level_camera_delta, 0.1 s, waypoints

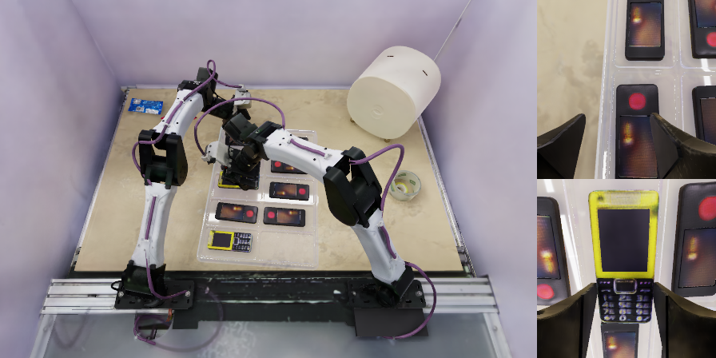R -70 804 441, -43 90 5, 8 -1 100, 55. L -66 797 646, 87 50 2, -2 8 -100, 65. Camera 859, 0 88 48, 100 -1 0

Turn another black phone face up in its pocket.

R498501498498501503486 L498511491494499501499
